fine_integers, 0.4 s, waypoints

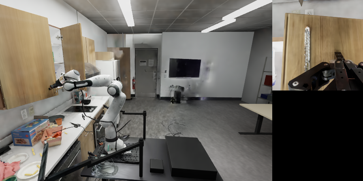R 597 -11 590, 88 -4 -48, 4 100 0, 0. Camera -377 1211 887, 9 -97 -23, -100 -10 0
59685,-1148,58978,477,20679,-245,0

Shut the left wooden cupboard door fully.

66059,-1089,59690,53,20605,-36,2
